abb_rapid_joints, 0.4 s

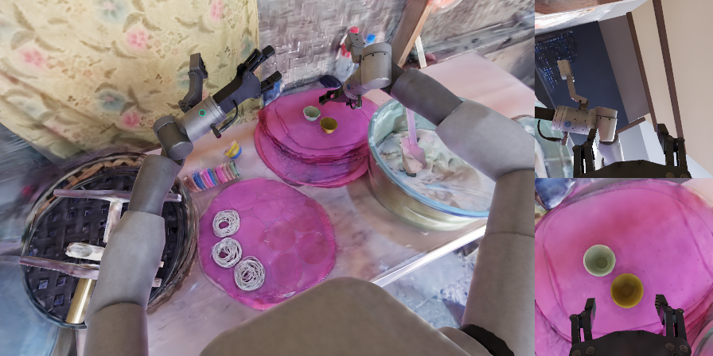R joints 92 56 -86 -72 139 46 -59, 618 -411 160, 54 -15 -83, -35 -94 -6, 72. L joints -68 1 44 -47 -135 50 -11, 561 -174 380, 11 -92 37, -20 34 92, 71. Camera 105 32 711, 51 -22 -83, -39 -92 0
T_ROB_R: MoveAbsJ [92.4,55.8,-85.8,-71.8,138.7,45.6,-58.7], vmax, fine, tool0;
T_ROB_R: g_MoveTo 71.7;
T_ROB_L: MoveAbsJ [-68.4,1.0,44.1,-46.8,-135.2,49.9,-11.3], vmax, fine, tool0;
T_ROB_L: g_MoveTo 70.9;

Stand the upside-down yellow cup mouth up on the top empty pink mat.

Stop;
